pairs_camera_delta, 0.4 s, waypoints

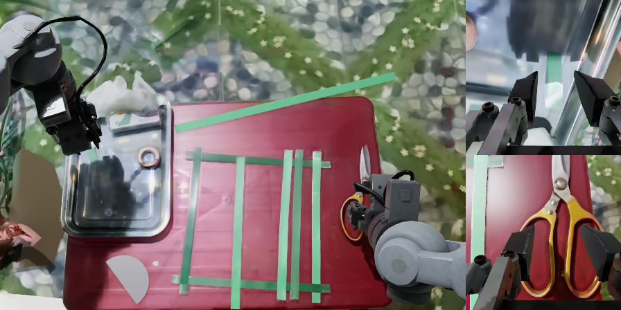R 251 93 1025, 4 -14 99, 100 6 -3, 45. L -283 -13 1065, 6 50 86, -95 31 -11, 37. Camera 1033, 0 -35 -94

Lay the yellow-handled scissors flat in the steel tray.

R: position x=+6 y=+3 z=+3 rotation rx=+0.0 ry=+0.2 rz=+0.2 grip=-1 | L: position x=-2 y=-3 z=+3 rotation rx=+0.0 ry=+0.3 rz=+0.5 grip=-1
